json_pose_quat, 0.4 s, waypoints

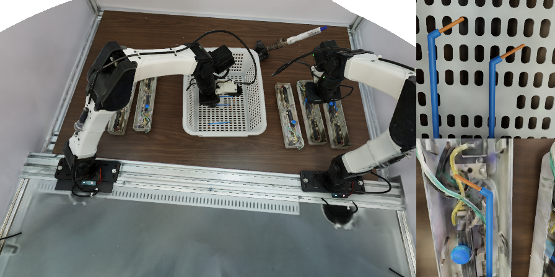R 280 -364 53, 15 -14 -98, 4 -99 14, 3. L 272 2 22, 1 -20 -98, -100 -9 0, 20. Camera -201 4 776, 40 1 -92, 5 -100 1
{"right": {"position": [0.280, -0.364, 0.053], "rotation": [0.071, 0.995, 0.025, 0.073], "gripper": 0.003}, "left": {"position": [0.272, 0.002, 0.022], "rotation": [0.069, 0.734, -0.672, 0.072], "gripper": 0.020}}

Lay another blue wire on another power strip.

{"right": {"position": [0.275, -0.363, 0.045], "rotation": [0.070, 0.995, 0.034, 0.067], "gripper": 0.000}, "left": {"position": [0.269, 0.005, 0.017], "rotation": [0.067, 0.734, -0.673, 0.066]}}
